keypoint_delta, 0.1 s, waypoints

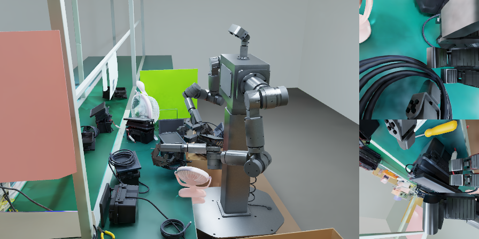R 16 786 1927, -88 35 -33, -33 4 94, 80, tips -59 -48 147, -82 -139 145, -60 -160 144, -6 -90 64. L -89 844 1608, -9 99 -11, -96 -11 -25, 0, tips -57 95 114, -57 117 114, -22 94 84, -11 105 33. Camera 906, 0 34 94, 100 0 0

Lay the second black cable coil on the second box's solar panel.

R502501498502499495498500504t500499500i500500500m500501500r500500500 L513460507499500505500500501t500500500i500500500r500500499
